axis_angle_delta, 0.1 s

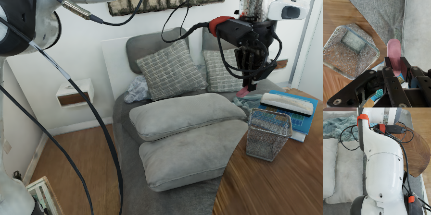R 623 -292 155, 9 1 -100, 45 89 5, 20. Camera 134 -515 391, 53 67 -51, 76 -65 -7

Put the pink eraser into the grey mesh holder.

position: -0.4 -3.9 0.0; rotation: -0.34 -0.67 0.66 4.5; gripper: 0.0
